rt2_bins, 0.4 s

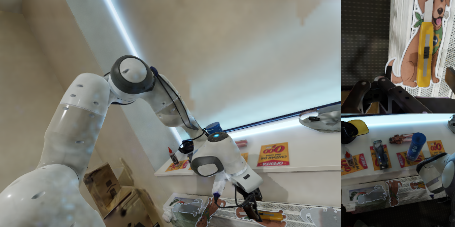R 478 -152 -105, 12 3 -99, 97 19 12, 77. Camera 44 -459 400, 64 77 -4, 67 -59 -45

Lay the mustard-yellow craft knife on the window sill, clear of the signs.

0 128 128 128 128 128 129 30
